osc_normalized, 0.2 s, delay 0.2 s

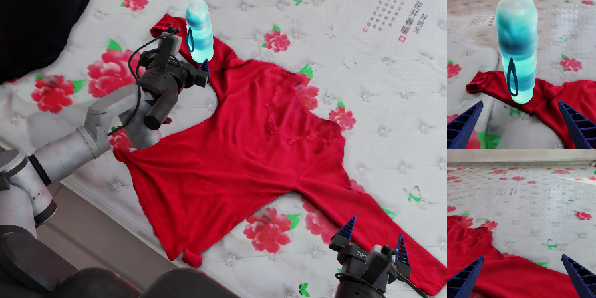R 445 -217 167, 95 14 -27, 14 -99 -1, 103. L 572 373 159, 86 18 -49, 20 -98 0, 102. Camera 143 -14 1185, 25 16 -95, 54 -84 0

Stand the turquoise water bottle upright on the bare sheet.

[0.000, 0.000, 0.000, 0.000, 0.000, 0.000, -1.00, 0.225, 0.046, -0.026, 0.000, 0.000, 0.000, -0.99]
